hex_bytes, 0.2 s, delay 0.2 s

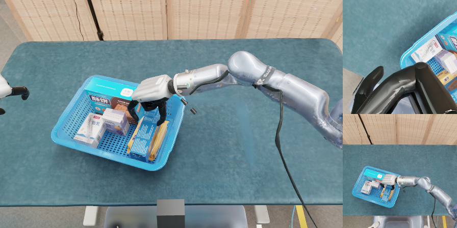R -73 572 374, -17 82 -54, -96 0 29, 55, tips -21 89 123, -34 135 136, -34 78 86, -46 79 69, -62 78 62. L -394 458 349, 14 98 10, 80 -18 57, 50, tips 22 91 120, 39 133 134, 37 79 83, 48 81 66, 63 82 57. Camera 694, -1 82 57, 100 1 0

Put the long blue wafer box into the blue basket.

8A161570F8027F07EC17F7E97B38408098687F880080080080080080080080080080080080080080080070C800800800800800800800800800800800800800800800
